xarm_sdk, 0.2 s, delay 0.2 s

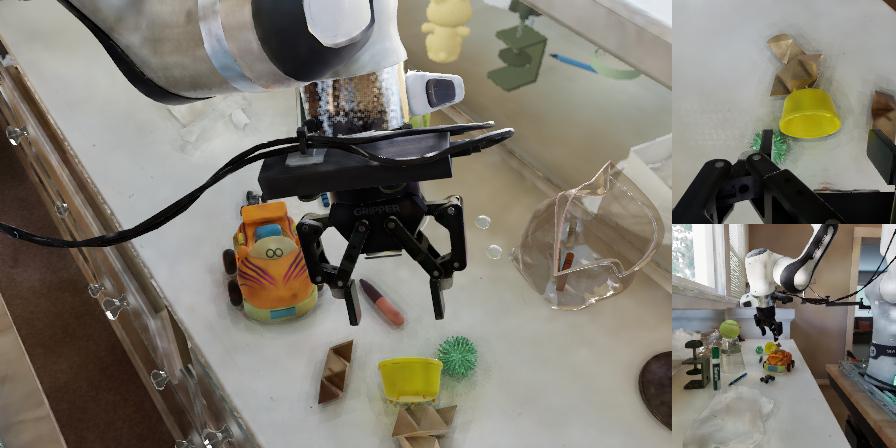R 430 -159 88, -9 -50 -86, -76 60 -26, 72. Camera 180 -445 603, 37 58 -73, 84 -54 0
arm.set_servo_cartesian([430.0, -158.8, 87.6, -163.1, -25.4, -135.7])
arm.set_gripper_position(692)

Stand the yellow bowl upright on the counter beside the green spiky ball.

arm.set_servo_cartesian([434.3, -159.8, 86.7, -162.6, -26.4, -136.3])
arm.set_gripper_position(689)
